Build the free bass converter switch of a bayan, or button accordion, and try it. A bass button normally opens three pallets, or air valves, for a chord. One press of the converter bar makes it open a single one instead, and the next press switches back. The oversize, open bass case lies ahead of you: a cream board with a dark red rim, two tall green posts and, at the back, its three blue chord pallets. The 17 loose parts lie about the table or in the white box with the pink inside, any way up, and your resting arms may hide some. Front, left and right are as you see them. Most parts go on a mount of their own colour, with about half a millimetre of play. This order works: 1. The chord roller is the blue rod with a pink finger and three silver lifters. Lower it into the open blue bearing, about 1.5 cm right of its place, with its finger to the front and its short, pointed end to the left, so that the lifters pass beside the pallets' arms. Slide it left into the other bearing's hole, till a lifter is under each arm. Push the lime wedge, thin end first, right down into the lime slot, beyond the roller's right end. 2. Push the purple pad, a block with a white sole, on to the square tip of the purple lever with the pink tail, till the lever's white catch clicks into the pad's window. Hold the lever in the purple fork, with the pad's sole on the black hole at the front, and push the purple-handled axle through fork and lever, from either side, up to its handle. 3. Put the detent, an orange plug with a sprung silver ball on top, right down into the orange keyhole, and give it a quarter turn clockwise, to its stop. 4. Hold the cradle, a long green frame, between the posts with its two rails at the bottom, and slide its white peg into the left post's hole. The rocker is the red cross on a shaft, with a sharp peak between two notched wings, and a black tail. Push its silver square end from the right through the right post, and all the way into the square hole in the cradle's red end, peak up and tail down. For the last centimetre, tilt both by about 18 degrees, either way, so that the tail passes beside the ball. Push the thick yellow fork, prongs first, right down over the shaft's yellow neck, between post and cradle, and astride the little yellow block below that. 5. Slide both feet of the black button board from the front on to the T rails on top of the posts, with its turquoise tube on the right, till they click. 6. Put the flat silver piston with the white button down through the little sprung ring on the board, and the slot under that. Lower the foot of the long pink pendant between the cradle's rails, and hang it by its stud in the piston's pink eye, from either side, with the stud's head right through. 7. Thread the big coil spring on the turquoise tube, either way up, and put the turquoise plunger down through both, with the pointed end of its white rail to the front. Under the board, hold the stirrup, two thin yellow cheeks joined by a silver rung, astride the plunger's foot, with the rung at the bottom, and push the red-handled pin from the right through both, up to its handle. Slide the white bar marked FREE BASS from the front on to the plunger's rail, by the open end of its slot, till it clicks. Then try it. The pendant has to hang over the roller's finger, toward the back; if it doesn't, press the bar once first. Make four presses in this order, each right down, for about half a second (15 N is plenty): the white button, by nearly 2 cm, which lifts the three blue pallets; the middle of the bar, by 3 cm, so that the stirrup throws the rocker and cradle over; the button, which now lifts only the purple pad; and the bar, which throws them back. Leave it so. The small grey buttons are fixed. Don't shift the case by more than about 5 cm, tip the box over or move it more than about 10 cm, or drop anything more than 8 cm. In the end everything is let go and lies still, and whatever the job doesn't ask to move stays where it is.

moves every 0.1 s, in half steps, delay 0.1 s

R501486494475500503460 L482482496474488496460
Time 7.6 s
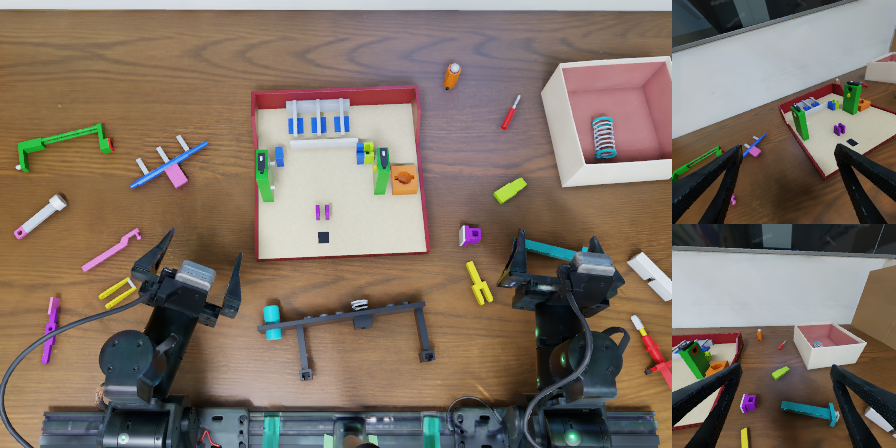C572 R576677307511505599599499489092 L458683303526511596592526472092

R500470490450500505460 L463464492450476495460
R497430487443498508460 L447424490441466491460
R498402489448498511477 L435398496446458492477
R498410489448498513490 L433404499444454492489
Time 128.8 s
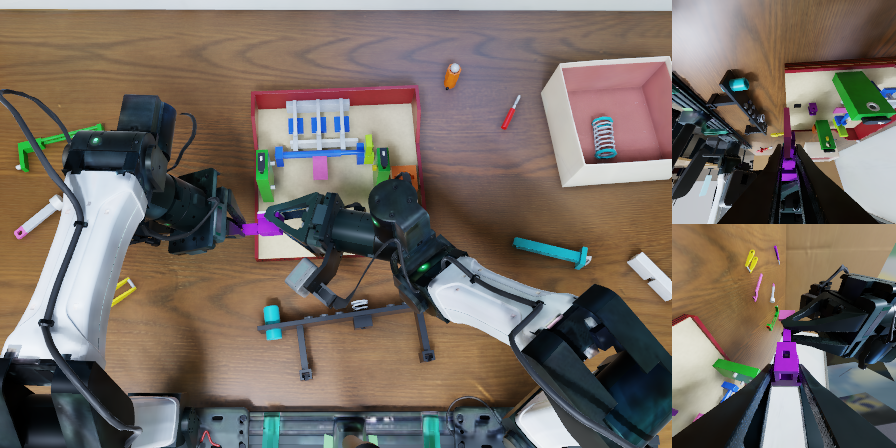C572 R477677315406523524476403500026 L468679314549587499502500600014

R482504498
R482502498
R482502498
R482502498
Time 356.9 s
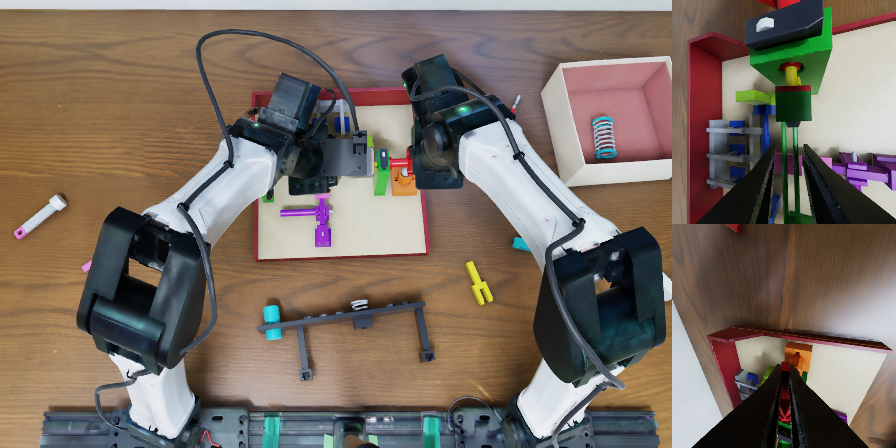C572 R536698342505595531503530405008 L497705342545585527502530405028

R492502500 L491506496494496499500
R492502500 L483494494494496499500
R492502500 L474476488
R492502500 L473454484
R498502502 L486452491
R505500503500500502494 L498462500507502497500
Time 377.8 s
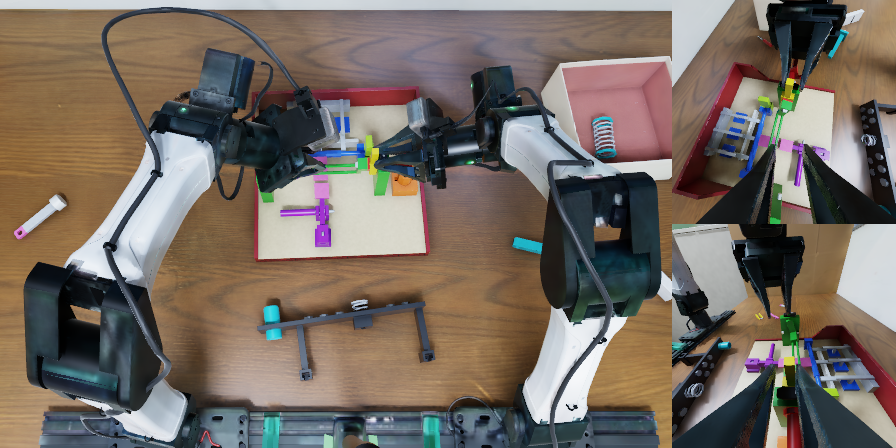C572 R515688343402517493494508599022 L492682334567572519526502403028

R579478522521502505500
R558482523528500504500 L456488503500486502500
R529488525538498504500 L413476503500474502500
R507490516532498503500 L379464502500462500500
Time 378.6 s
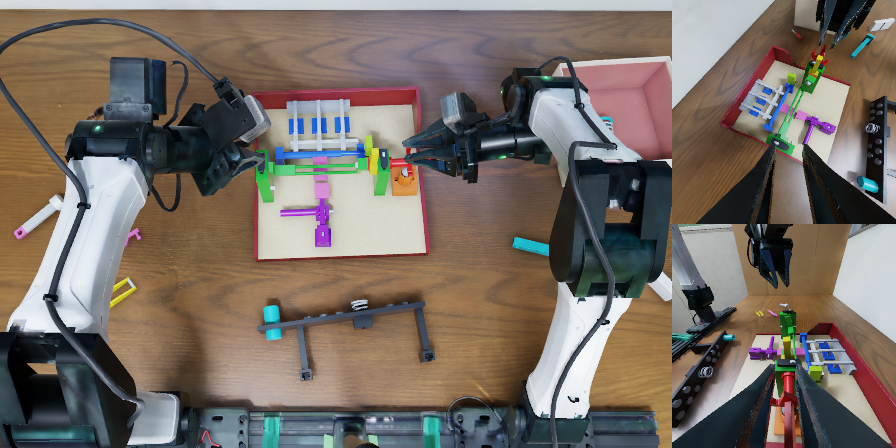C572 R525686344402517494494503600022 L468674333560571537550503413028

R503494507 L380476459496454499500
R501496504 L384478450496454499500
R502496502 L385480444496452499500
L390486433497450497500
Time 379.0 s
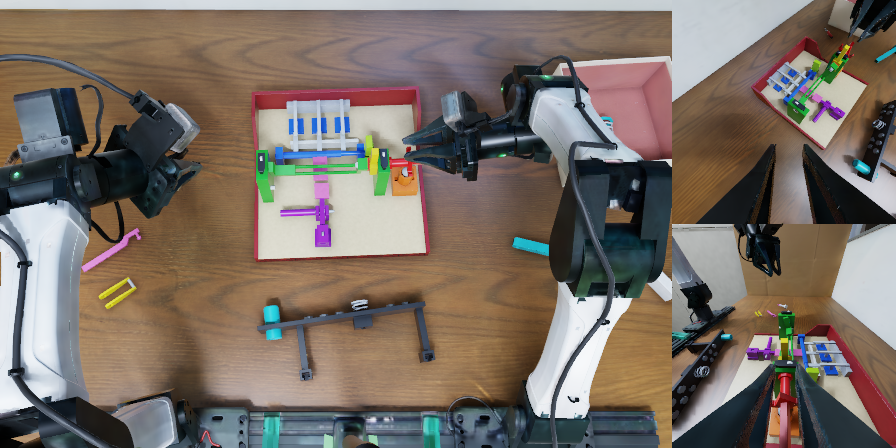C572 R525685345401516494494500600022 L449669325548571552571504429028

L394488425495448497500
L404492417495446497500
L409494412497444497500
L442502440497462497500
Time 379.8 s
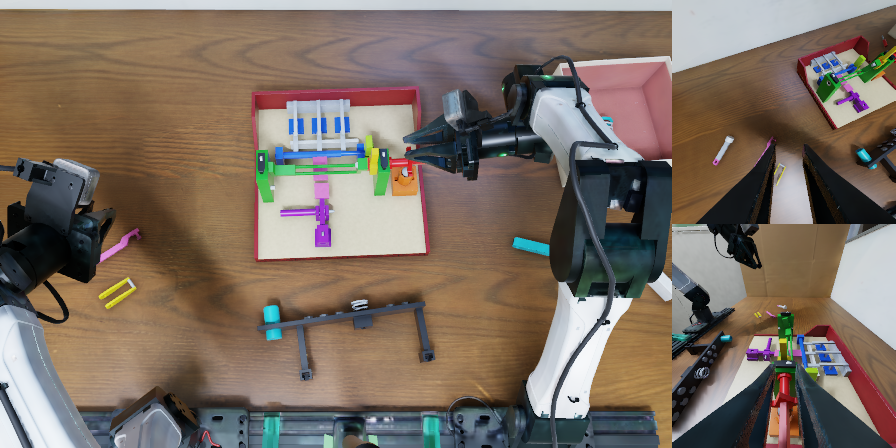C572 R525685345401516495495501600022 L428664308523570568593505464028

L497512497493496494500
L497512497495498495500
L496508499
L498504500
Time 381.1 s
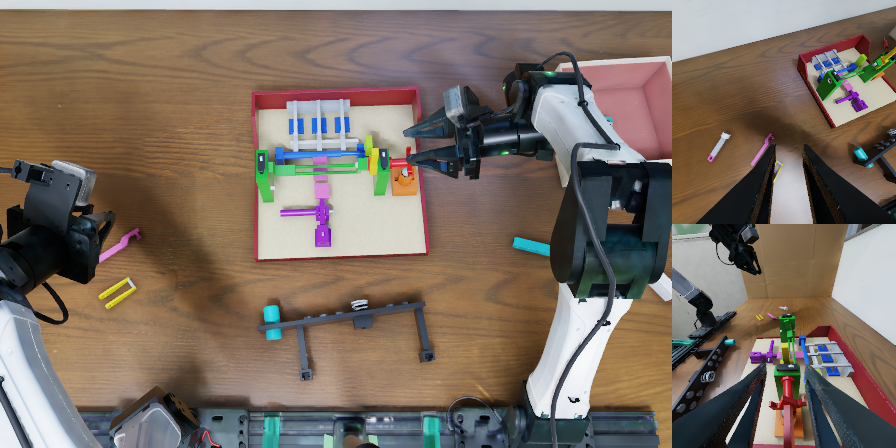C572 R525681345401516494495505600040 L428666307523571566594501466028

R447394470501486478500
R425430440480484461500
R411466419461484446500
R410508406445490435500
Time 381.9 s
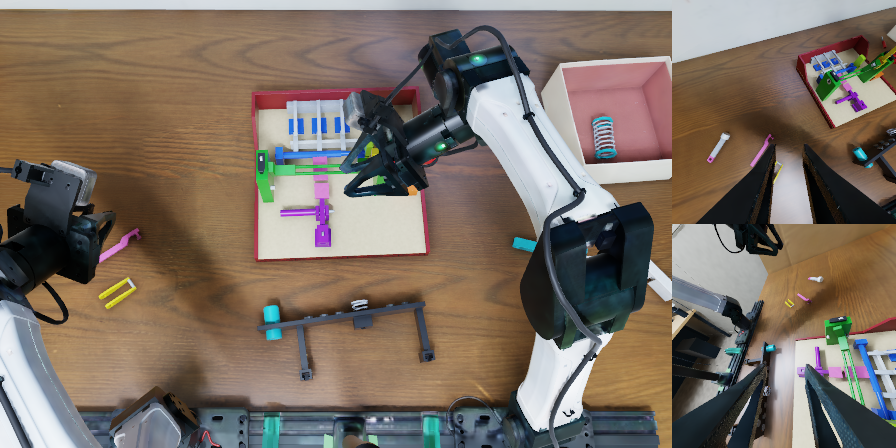C572 R502672323418549469490542590040 L428666307524571567594501466028

R462572405461530407500
R473572410471540408500
R480574416480546405500
R489568420494556408500
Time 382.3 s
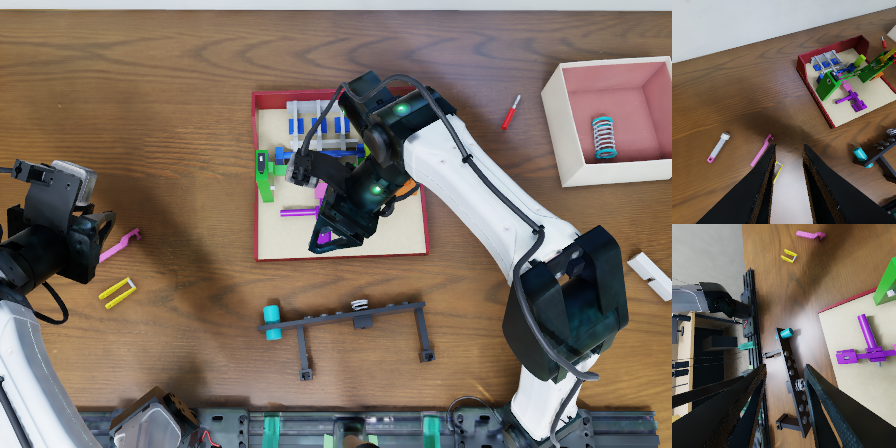C572 R493683306442573463520557580040 L428666307524571567594501466028

R494566427505562413500
R501558433518572420500
R503550439529578426500
R508540446540584439500
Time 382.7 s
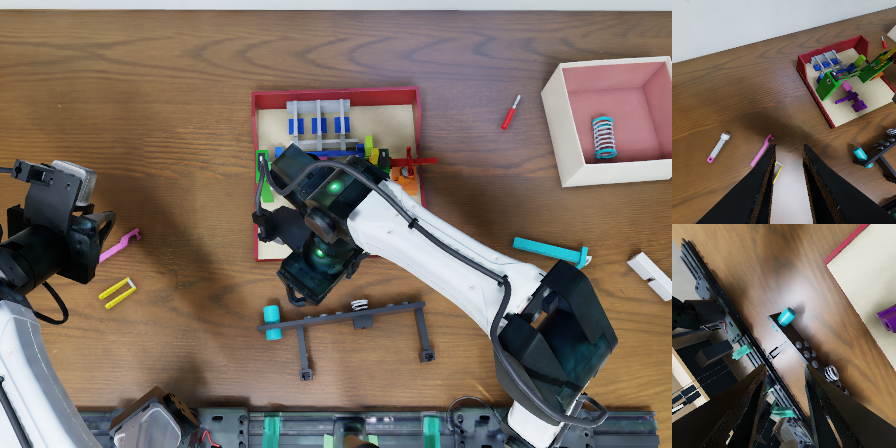C572 R490693292466589471555544571040 L428666307524571567594501466028

R508534457550588450500
R509522467554588467500
R508512475560588480500
R507506485559580493500
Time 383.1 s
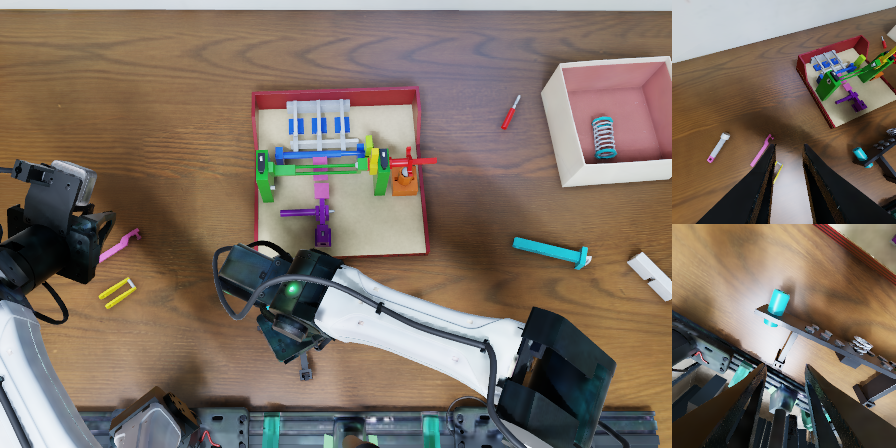C572 R489700277488599499587511548040 L428666307524571567594501466028

R504502493557574502500
R506524518544554504500
R506544536532536503500
R510532537521520498500
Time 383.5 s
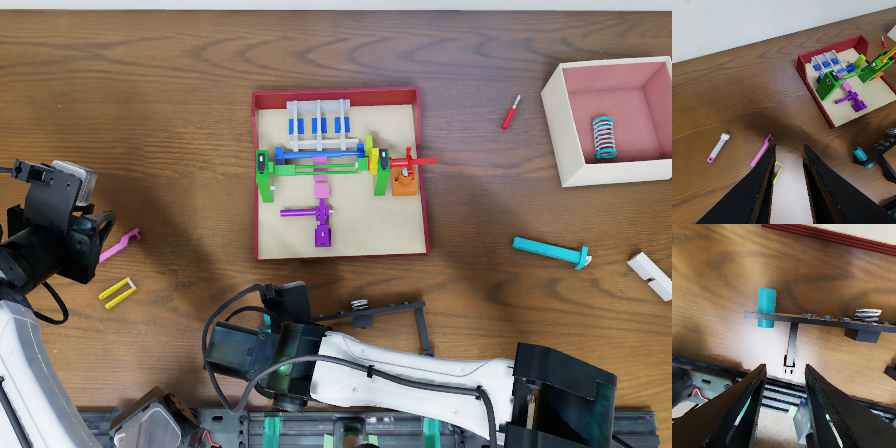C572 R488704272491597522598505522040 L428666307524571567594501466028

R512518527516510493500
R512510521512506492500
R508510518512504492500
R509512516510504492500
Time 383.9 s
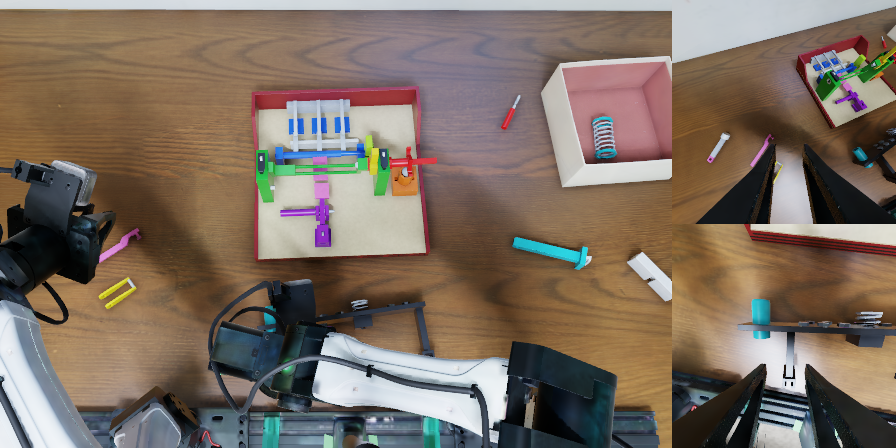C572 R488706274491596526599505516040 L428666307524571567594501466028

R509512516510502492500
R507508514510502494500
R504504509507500497500
R503502507
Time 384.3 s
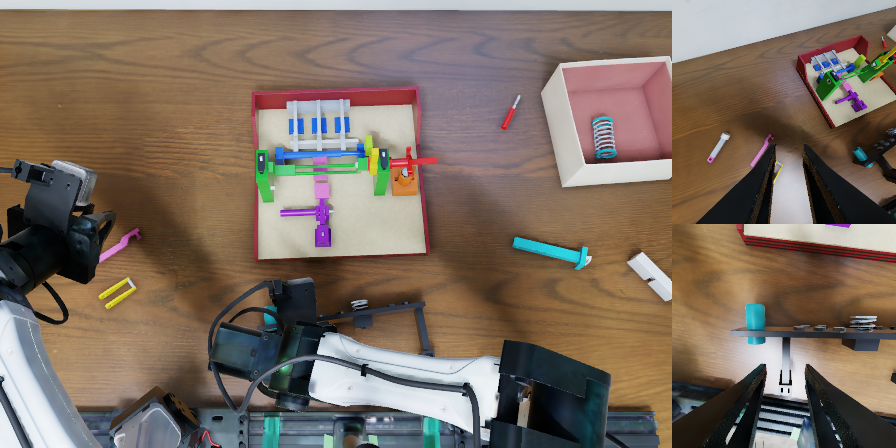C572 R489707275493595529599502515040 L428666307524571567594501466028

hold
hold
hold
hold
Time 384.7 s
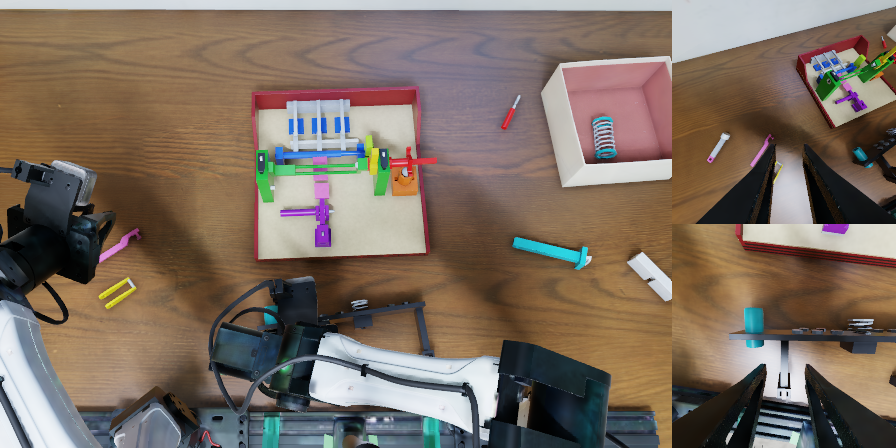C572 R489707276494595531599502515040 L428666307524571567594501466028

R497516503
R498528508
R502534509500500498500
R505530505
R501524504
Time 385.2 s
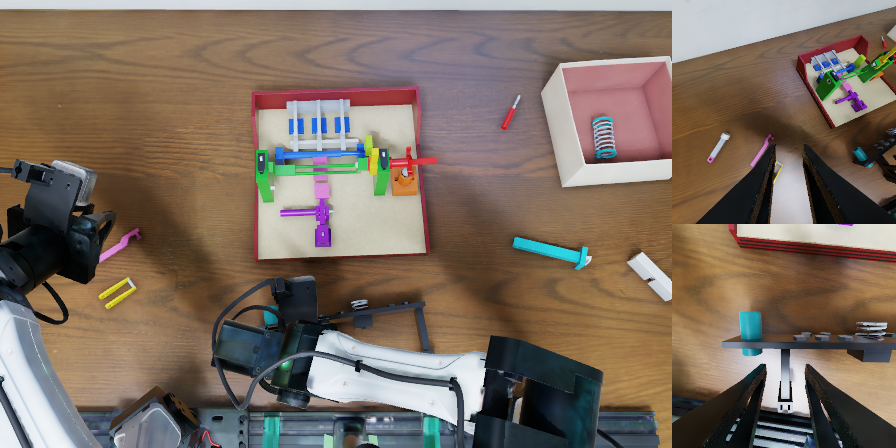C572 R489712277493595531599503514040 L428666307524571567594501466028

R501518506
R501514504
R501514504
R499514504
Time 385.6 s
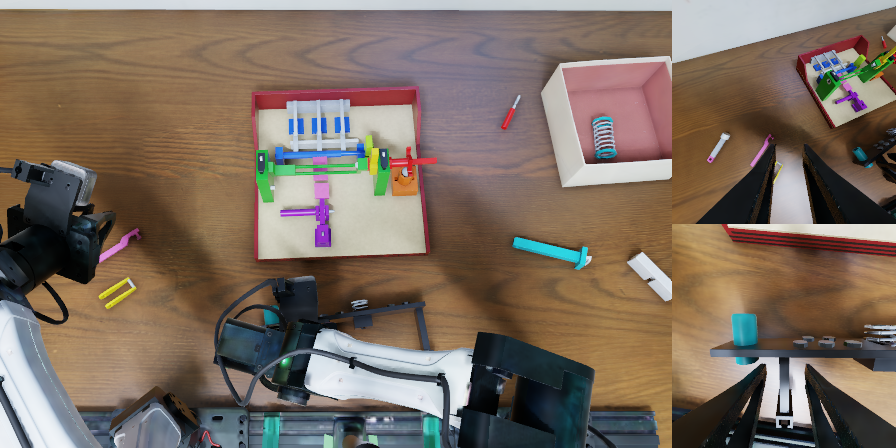C572 R489715278493595531599502513040 L428666307524571567594501466028

R501516504
R501514504
R502508502
hold
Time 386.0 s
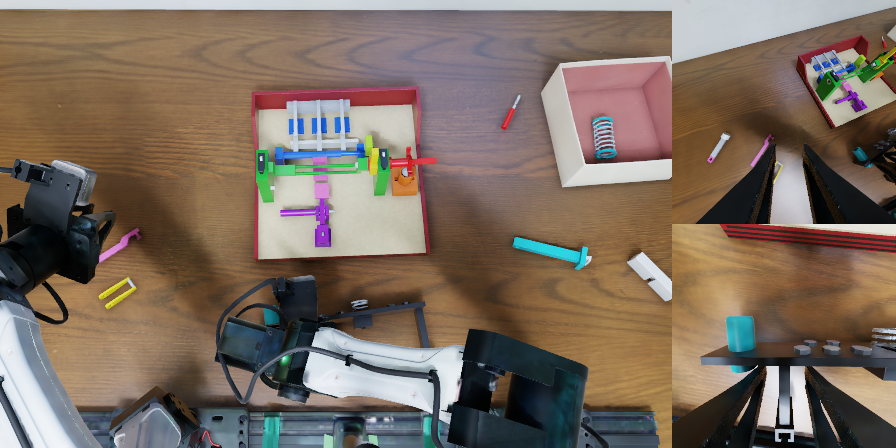C572 R489717279494595531599502513040 L428665307524571567594501466028

hold
hold
R500500500500498498460
R500500500498498498460
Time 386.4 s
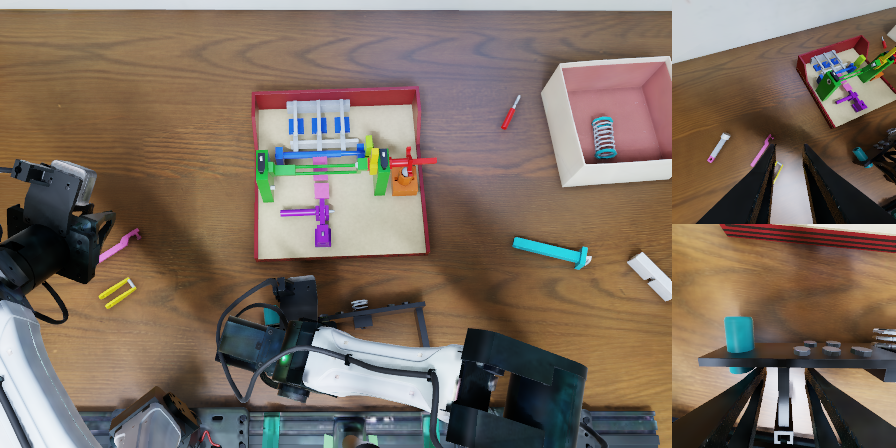C572 R489717279494595531599502514027 L428665307524571567594501466028

R500500500500498498486
R500500500500498498491
R500500500500498498491
R500500498498498498491
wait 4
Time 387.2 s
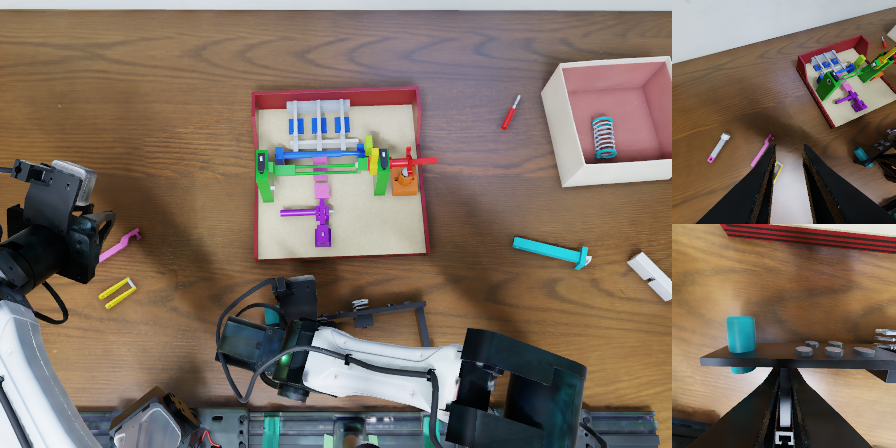C572 R489717279494595531599502514010 L428665307524571567594501466028

hold
hold
hold
hold
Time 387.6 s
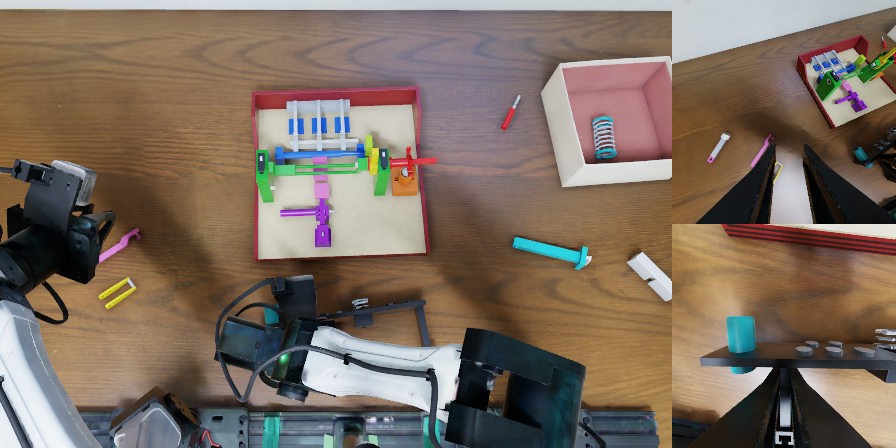C572 R489717279494595531599501515010 L428665307524571567594501466028

R498476500 L519486506518520510540
R498454500 L536472514536540520540
R500434500502498502491 L550466523553554528518
R495416503502494509491 L560474524559560529500
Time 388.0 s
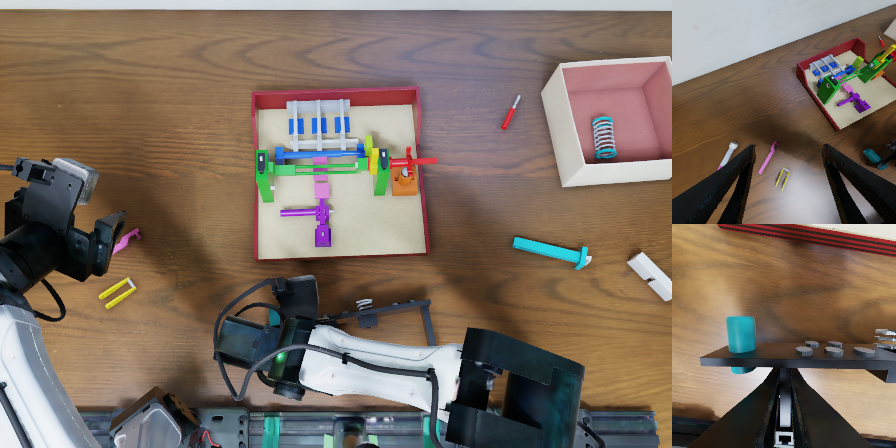C572 R491716278499596529599496516010 L428662309524564573590513459067

R497412505503490513491 L570490528557564529500
R496412507505486515491 L574498529557566529500
R502420509505484515491 L581504524558564527500
R507426506506482511491 L584508519558564527500
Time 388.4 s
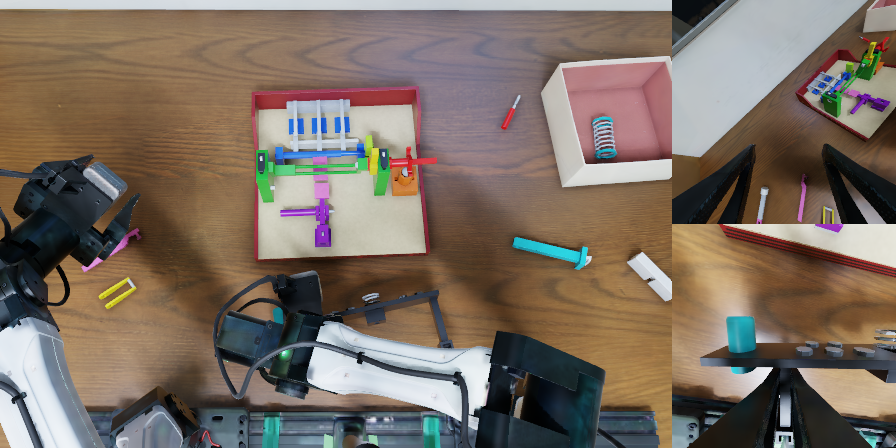C572 R494709278500596528597494522010 L433659317536543583569547445067

R514428503504480511491 L592510508556562527500
R516432502504480509491 L594514500556562527500
R520436502504480509491 L597520487556560525500
R525440499503480507491 L597526478554558524500
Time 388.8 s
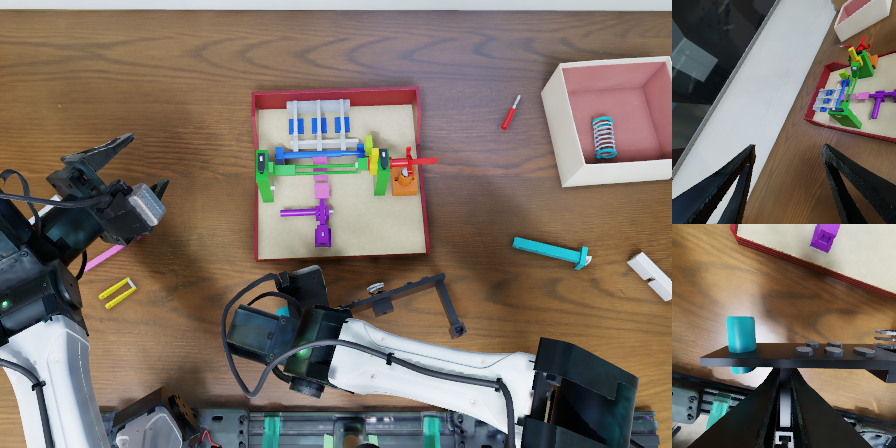C572 R497702278497596527595493532010 L442657323555521581540578452067

R529442498503480507491 L600534467552558524500
R531444497503478505491 L597538462552558524500
R534444495503476505491 L590544456547552521500
R538446494503476503491 L582548455541546519500
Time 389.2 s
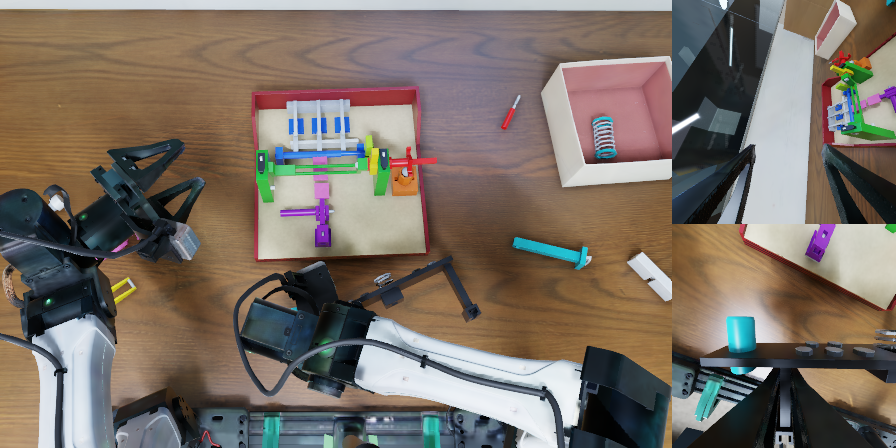C572 R501695278496596526590492542010 L455657322575505566513597478067

R543444493503472503491 L574548455533540516500
R546442494503470503491 L566546459532536513500
R546438496503464503491 L562548462528532512500
R544434497503458503491 L557550464524530511500
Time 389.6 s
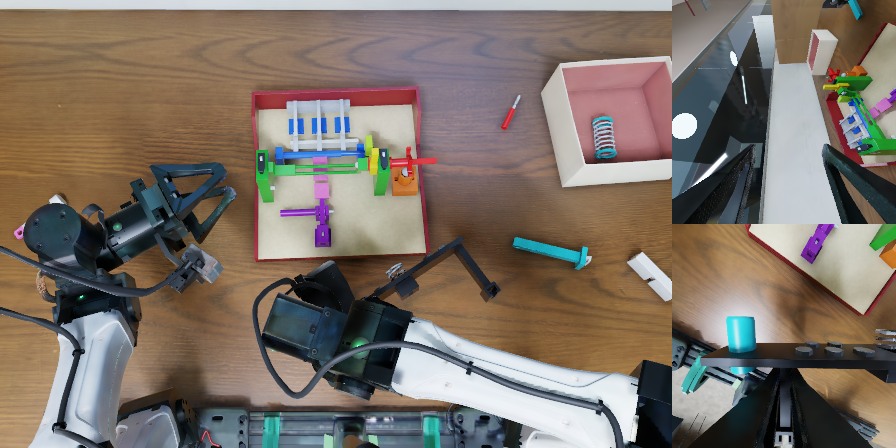C572 R508688277495597525583490555010 L465660319587498550500600503067

R534422503505450505491 L554548467525526510500
R523408509508442508491 L552548470525524508500
R501380523513432513491 L547550474517522506500
R489362532517422514491 L544550475511518505500
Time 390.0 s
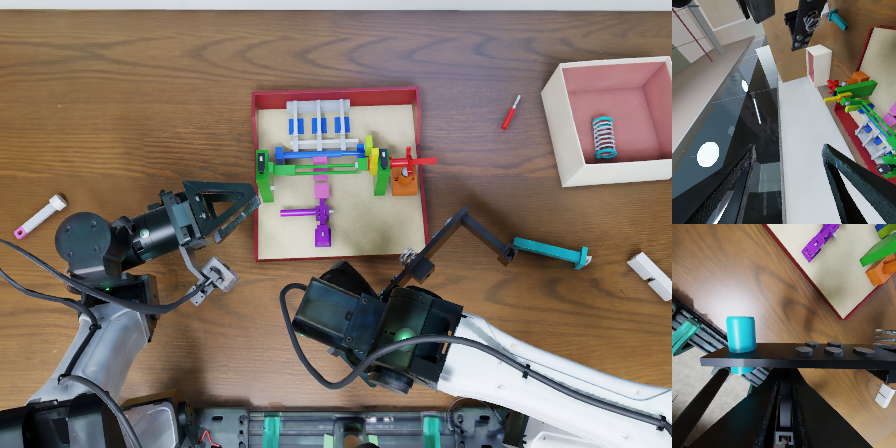C572 R515679278494597522567487573010 L472663317593496536495597524067

R473352547525416516491 L543544475514516503500
R465350556530414515491 L543544473516516503500
R461362567535412508491 L543544473512514503500
R459374573538410502491 L543540471512514503500
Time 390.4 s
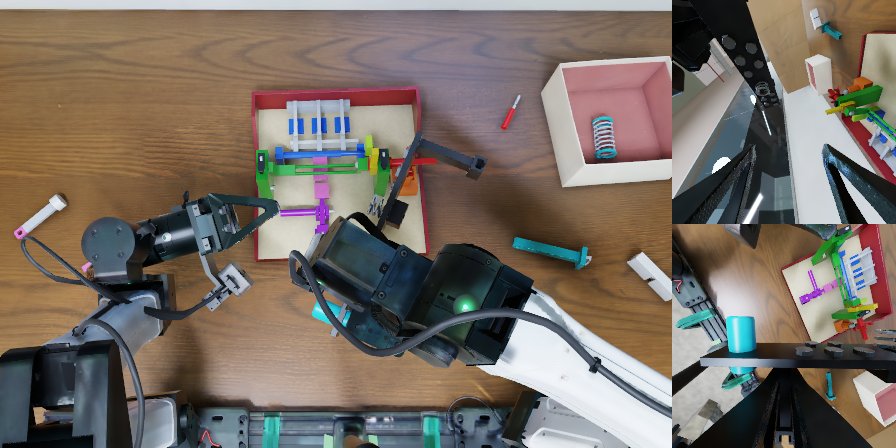C572 R510657288479594527536482592010 L479667316596494526495593537067

R469400573541406493491 L544530479506508501500
R478418571540404486491 L541524489
R492460562536402477491 L534518495
R500492557532400474491 L525512499
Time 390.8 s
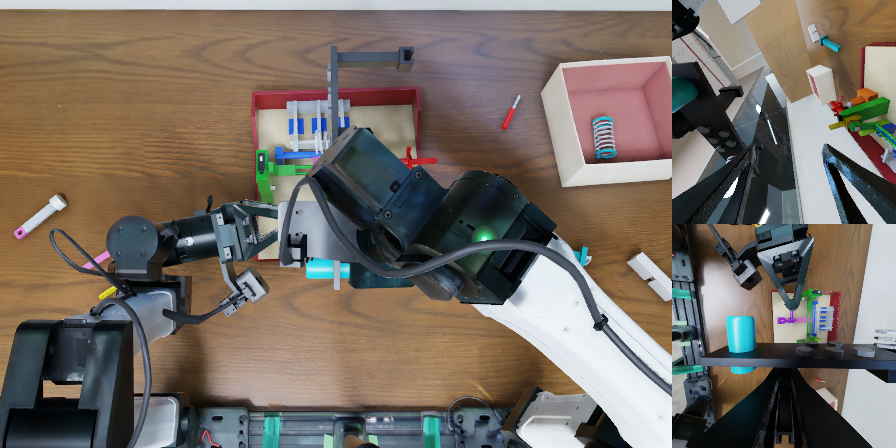C572 R505644302472591531493466594010 L485670313598495519497591542067

R507528541523408472491 L514510501498494500500
R511550525514416472491 L508508500
R515566505506430475491 L504506499
R514564501502440480491 L505504497
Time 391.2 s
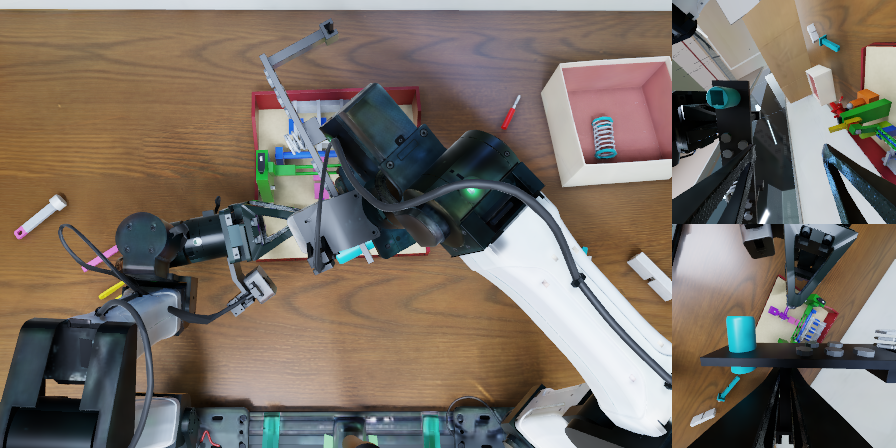C572 R507651311475593527449464578010 L487671314598495519497591542067

R513550497501454488491 L505504497
R511536494501462494491 L505504497
R508528492500468498491 L505504497
R508524490500472498491 L503506495
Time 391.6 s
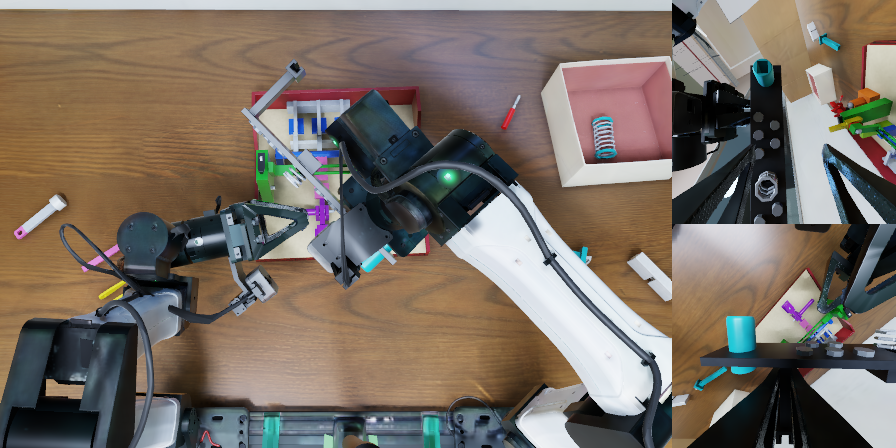C572 R509662312481596520429473565010 L487670314598494520496591542067

R509522488500476500491 L501506494
R510522490500476502491 L501504496
R511520488500478502491
R511518488500478502491
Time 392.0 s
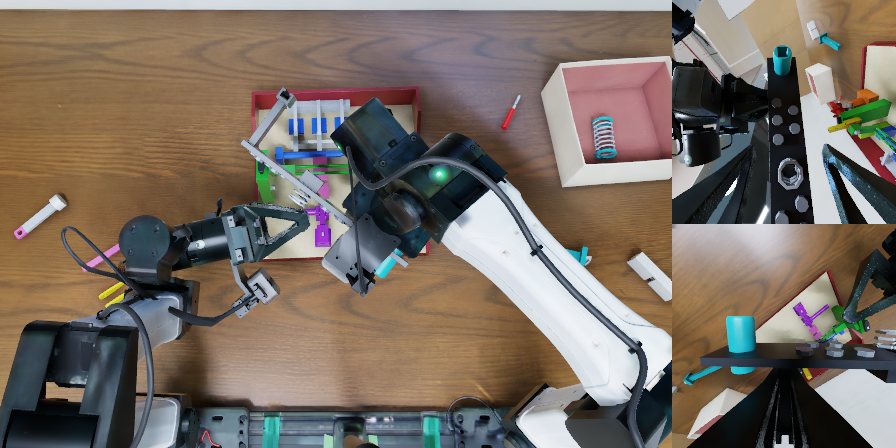C572 R512670311485598515419479555010 L488671314598494521496591541067

R503504488501484506491
R498492489502490509491
R494484490504496511491
R494484490503498513491
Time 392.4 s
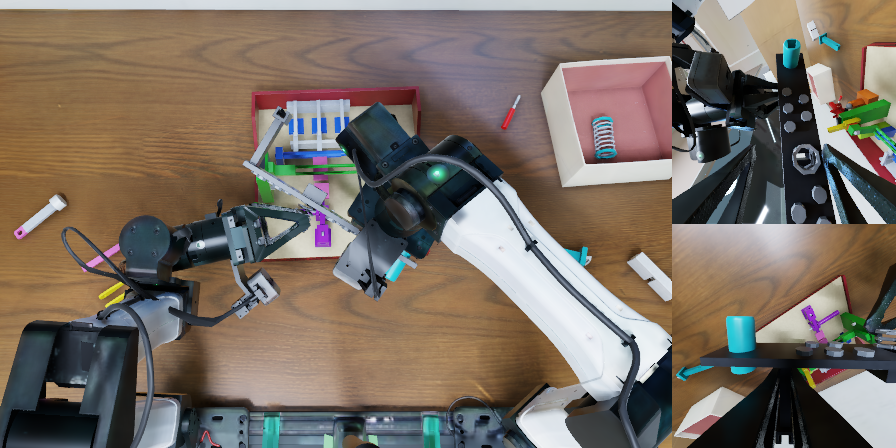C572 R513673311488598513414483549010 L488671314598494521496591541067

R494484490503500513491
R494482490503502513491
R496480491504502511491
R497482495504502509491
